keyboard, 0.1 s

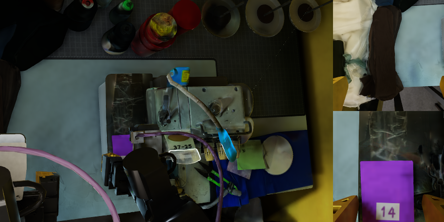R 248 838 7, -4 87 49, 100 0 7, 61. L 10 650 -28, -1 89 46, 100 -1 4, 93. Camera 951, 36 93 11, 93 -36 0

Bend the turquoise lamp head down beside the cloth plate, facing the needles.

R> d1 r10 s12 i1 q1 j1
